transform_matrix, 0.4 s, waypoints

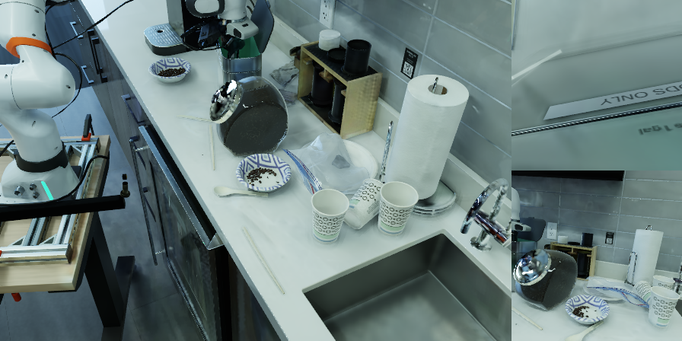R 528 354 82, 0 -1 -100, 10 99 -1, 50. Camera 506 -1091 921, 5 76 -65, 100 -6 0
matrix: -0.995 0.104 0.000 0.528 0.104 0.995 -0.007 0.354 0.000 -0.007 -1.000 0.082; gripper: 0.050

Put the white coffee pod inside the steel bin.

matrix: -0.996 0.094 -0.001 0.534 0.094 0.996 -0.001 0.356 0.001 -0.001 -1.000 0.080; gripper: 0.009
